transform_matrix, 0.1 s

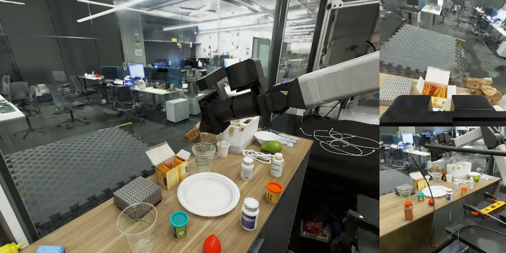R 612 14 263, 93 -4 -36, 5 -97 22, 3. Camera 300 416 472, 63 -69 -36, -75 -66 -2
matrix: 0.360 0.047 0.932 0.612 0.220 -0.975 -0.036 0.014 0.907 0.218 -0.361 0.263; gripper: 0.003

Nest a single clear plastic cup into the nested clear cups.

matrix: 0.386 0.000 0.922 0.619 0.204 -0.975 -0.086 -0.001 0.900 0.222 -0.376 0.266; gripper: 0.001
